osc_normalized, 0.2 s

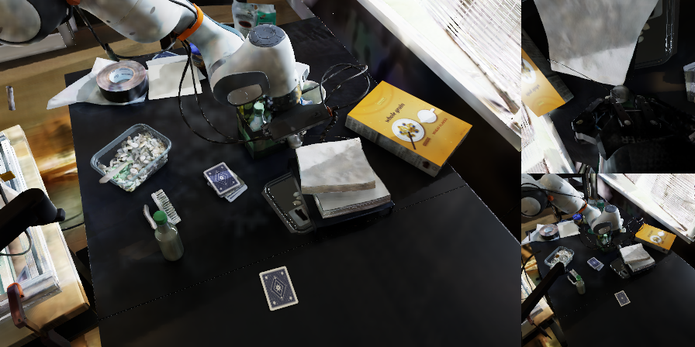R 712 -192 83, 24 -2 -97, -94 26 -24, 37. Camera 265 -736 844, 33 52 -79, 84 -54 -1

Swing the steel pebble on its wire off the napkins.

[0.000, 0.000, 0.000, 0.000, 0.000, 0.000, 0.99]
